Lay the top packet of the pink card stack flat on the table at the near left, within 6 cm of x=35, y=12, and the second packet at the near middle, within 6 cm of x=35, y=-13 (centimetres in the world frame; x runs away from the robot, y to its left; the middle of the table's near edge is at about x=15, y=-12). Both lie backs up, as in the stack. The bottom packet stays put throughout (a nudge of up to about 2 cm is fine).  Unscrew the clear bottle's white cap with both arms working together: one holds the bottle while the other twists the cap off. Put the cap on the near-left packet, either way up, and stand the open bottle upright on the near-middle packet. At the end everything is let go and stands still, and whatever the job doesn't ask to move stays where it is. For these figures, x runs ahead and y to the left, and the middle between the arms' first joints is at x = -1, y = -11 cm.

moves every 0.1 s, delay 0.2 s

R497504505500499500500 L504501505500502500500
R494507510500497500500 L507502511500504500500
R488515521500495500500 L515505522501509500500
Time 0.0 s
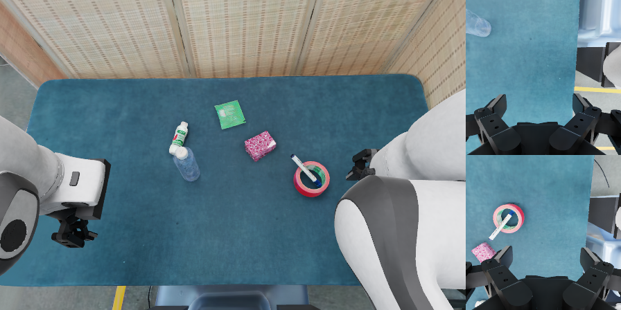C568 R554634279498600500497500400085e554551161 L427639276499600494502494400085e430550161

R481523530499492500500 L523509532500513500500
R479527533498491500500 L525512536499514500500
R477531536497490500500 L528514541498515499500
R476531539496489500500 L528516544498516499500
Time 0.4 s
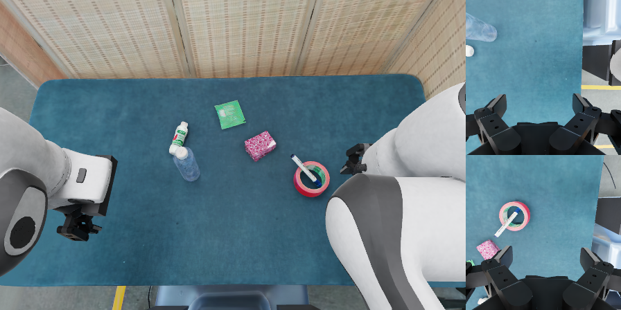C568 R552635283498600503499503400085e554550163 L429638279499600498496498400085e429549163

R476531541496489500500 L529516547498517499500
R481524533497491501500 L523513537497513499500
R480524534497491501500 L524513536497513499500
R479524535498490501500 L525513538498514499500
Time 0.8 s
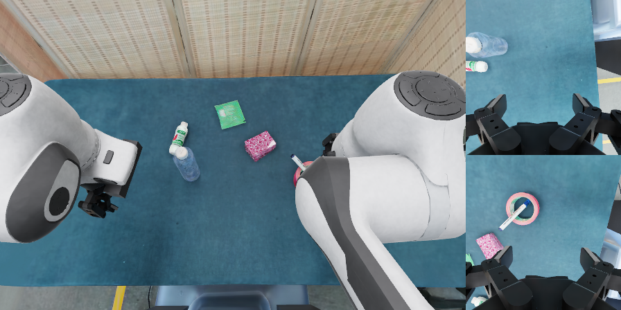C568 R545643293500600502509502400085e555545177 L437641291498600499480499402085e429544176

R477526538498489501500 L528513542499516499500
R480522530498492501500 L523512534499513499500
R480525532497492501500 L524513535499514499500
R479526534498491501500 L525514538499515499500
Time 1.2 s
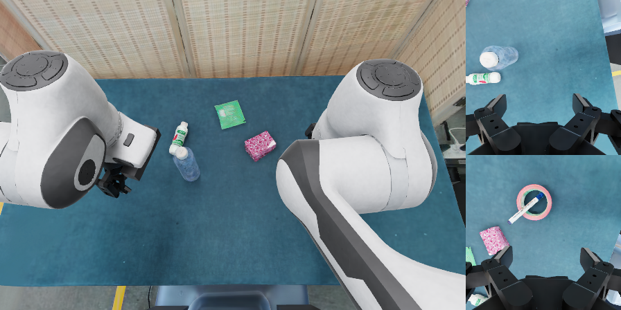C568 R540649302500600502518502402085e554542190 L443643301498600499468499405085e429542188

R477528538498489501500 L527514542499516499500
R481524531498491501500 L523512535499513499500
R480526533498491501500 L523513535498512499500
R480527535498491500500 L522513535499513499500
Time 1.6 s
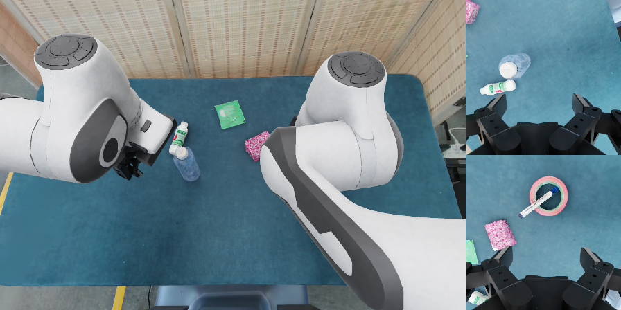C568 R534655310500600501525501403085e552542202 L449645310499600500456500410085e430542198

R478529539498490500500 L524513537499514499500
R482524532498491500500 L519512530499511499500
R482527533498491500500 L516511524499509500500
R482529535499490499500 L513510520499507500500
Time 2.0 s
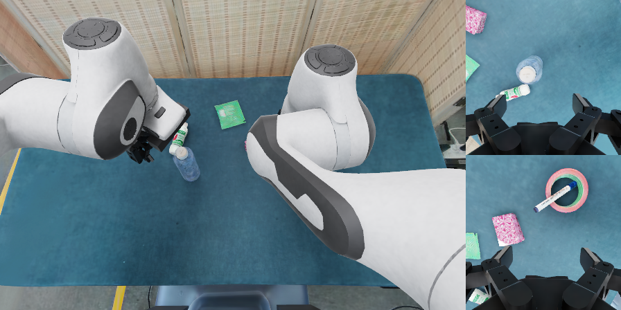C568 R529661318499600501532501405085e550544214 L455647319499600500446500416085e432543208

R480531538499489499500 L511508517499507500500
R484526531499491499500 L508507514500505500500
R485531531499491499500 L505506510500504500500
R486535532499491498500 L504506507
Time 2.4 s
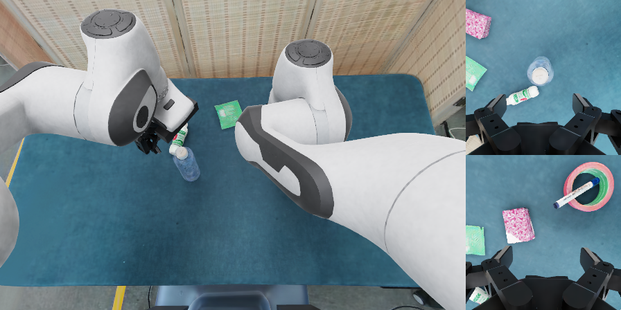C568 R523667327499600501539501408085e548547225 L458648323500600500441500419085e433544213

R486539533499491498500 L503506506
R488533527499493498500 L502505505
R490534524499494499500 L502505505
R493533520500494499500 L502505505
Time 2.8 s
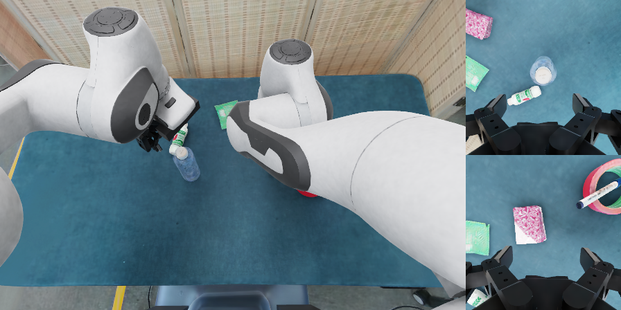C568 R519673333499600500544501410085e546551234 L458649324500600500440500420085e433544214

R495530517500495499500 L502504504
R496528514500495499500 L501503503
R496524512500496498500
R497521511500496498500
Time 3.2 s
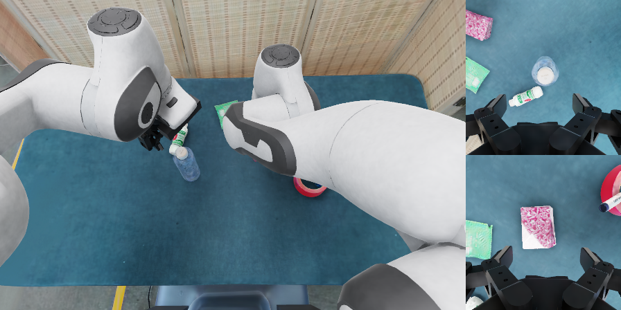C568 R516683339499600500547501412085e544556242 L459650325500600500439500421085e433545216

R497515509500496499500 L498498499
R498514507500497499500 L498498499
R499514506 L498498498
R500515506 L498499498
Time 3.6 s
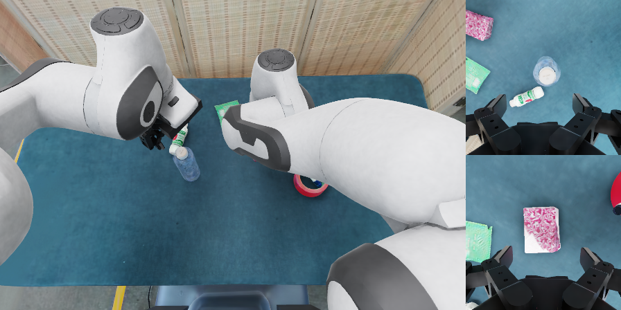C568 R515687340499600500549500413085e544559246 L459650326500600500439500421085e434545217

R500516506499497499500 L498499498
R500516506499497499500 L498499498
R500514506500497499500 L498499498
R500511505 L499499498
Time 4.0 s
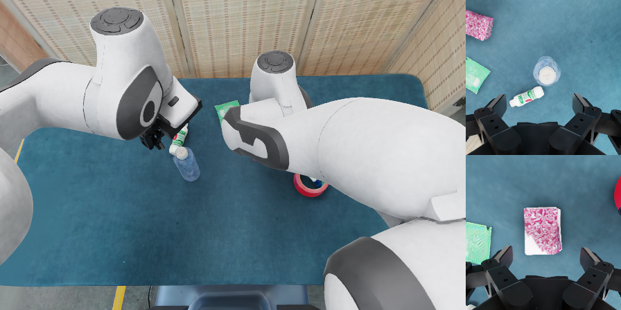C568 R515689341499600500549500413085e543560247 L459650326500600500439500421085e434545217

R501509504 L499499498
R501507504500497498500 L500499498
R501507504500497498500 L500499498
R501507503 L500499498
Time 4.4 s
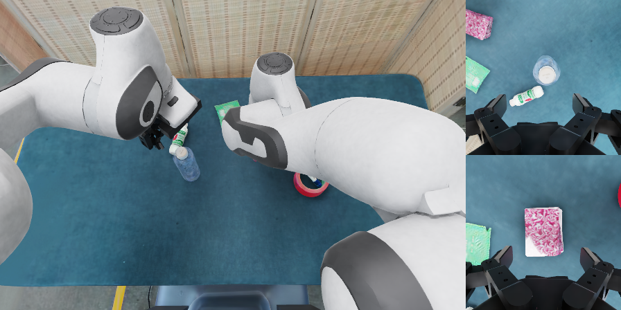C568 R515690341499600500549501413085e543561248 L459650326500600500439500421085e434545217

R500507503 L500499498
R500505502 L499499498
R500503502 L499499498
L499499498
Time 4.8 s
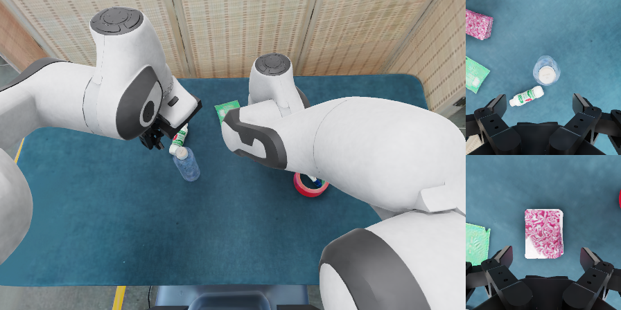C568 R515692342500600500550500414085e543561249 L459650326500600500439500421085e434545217

L499499498
R501498500 L499499498
L500500498
L500500498
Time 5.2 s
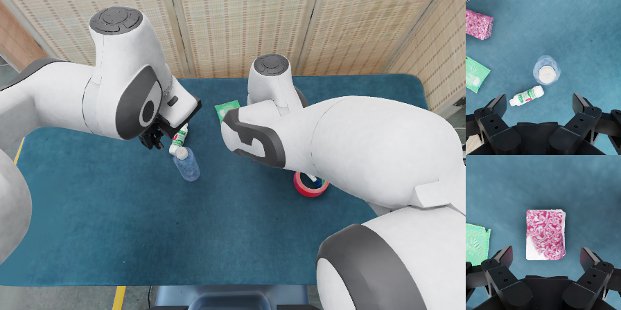C568 R515693342500600500551500414085e543562250 L459650326500600500439500421085e434545217

L500501498
hold
hold
hold
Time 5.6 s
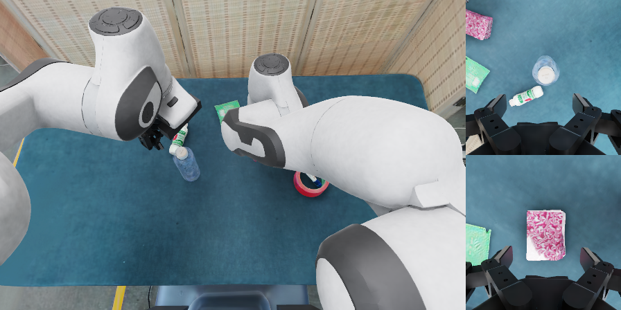C568 R515692343501600500551500414085e543562250 L459650326500600500439500421085e433545216

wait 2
R501505500
R502510501
R503518502
R502524502500499500500
R502527503
R501525503
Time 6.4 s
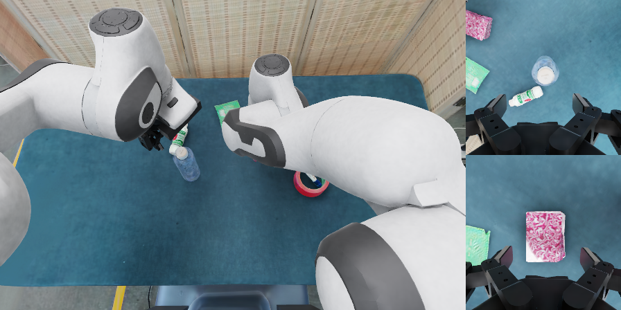C568 R516694343501600500551500414085e543563251 L459650325500600500439500421085e433545216

R500521503
R500514504
R499512505
R499511505
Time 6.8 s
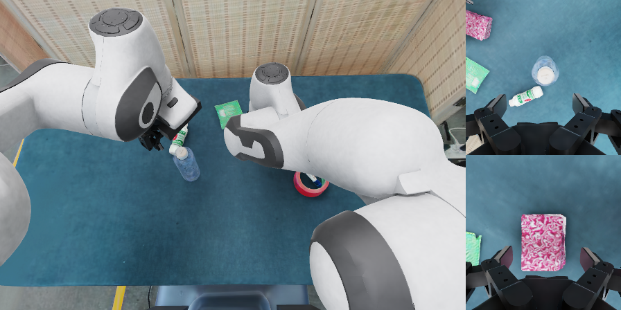C568 R516700342501600500552499414085e542565253 L459650325500600500439500421085e433545216

R499512505
R499513505
R499513505
R499511505
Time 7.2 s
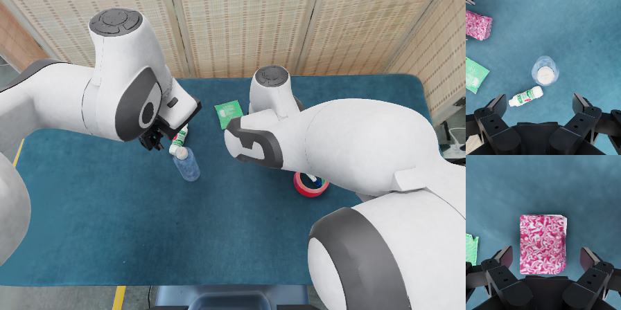C568 R516702342501600500552499414085e542566254 L459650325500600500439500421085e433545216

R499509505
R499506505
R499505505
R499504504
